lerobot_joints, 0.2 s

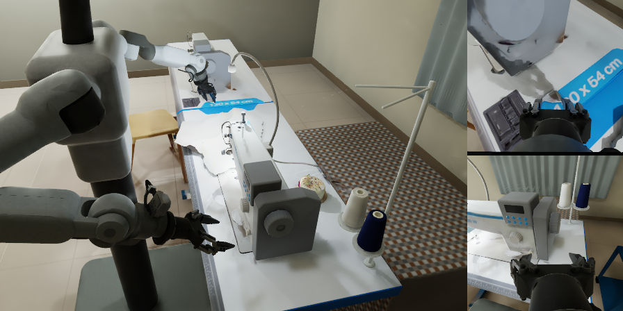R joints 44 -62 -107 137 42 -19 -17, 300 -334 181, 80 22 -56, 26 -97 -2, 89. L joints 28 -21 18 -46 -109 35 -26, 438 786 13, 29 37 -88, 79 -61 0, 49. Camera 191 -940 857, 17 80 -57, 98 -21 0
{"right_j1.pos": 44.4, "right_j2.pos": -62.0, "right_j3.pos": -107.2, "right_j4.pos": 137.0, "right_j5.pos": 41.6, "right_j6.pos": -18.7, "right_j7.pos": -17.3, "right_grip.pos": 100, "left_j1.pos": 27.9, "left_j2.pos": -21.5, "left_j3.pos": 18.5, "left_j4.pos": -46.1, "left_j5.pos": -109.2, "left_j6.pos": 35.4, "left_j7.pos": -26.1, "left_grip.pos": 55}

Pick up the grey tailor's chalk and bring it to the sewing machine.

{"right_j1.pos": 44.4, "right_j2.pos": -62.0, "right_j3.pos": -107.2, "right_j4.pos": 137.0, "right_j5.pos": 41.6, "right_j6.pos": -18.7, "right_j7.pos": -17.3, "right_grip.pos": 100, "left_j1.pos": 31.2, "left_j2.pos": -14.6, "left_j3.pos": 18.6, "left_j4.pos": -55.7, "left_j5.pos": -110.1, "left_j6.pos": 36.3, "left_j7.pos": -23.7, "left_grip.pos": 48}
